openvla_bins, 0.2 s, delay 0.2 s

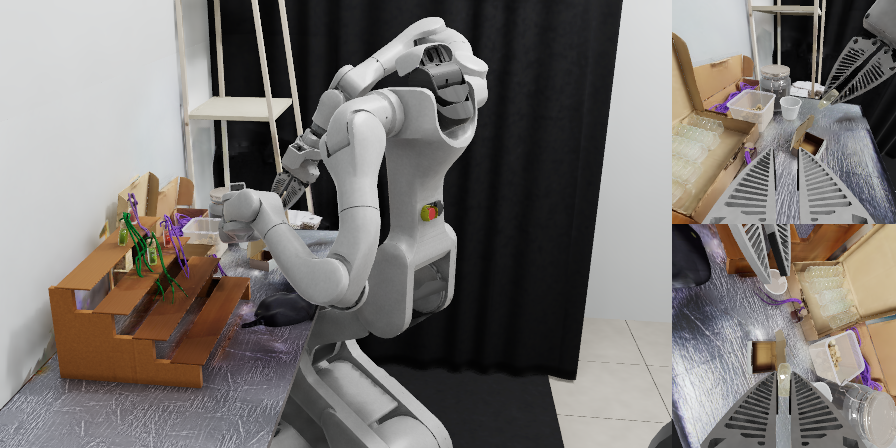R -165 -39 2077, -50 81 30, -77 -57 26, 15. L -241 31 1945, -10 17 98, 99 -8 12, 29. Base. Camera 831, 0 -94 -34

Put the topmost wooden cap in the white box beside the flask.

130 133 126 130 123 131 18 123 120 148 121 141 128 64 128 128 128
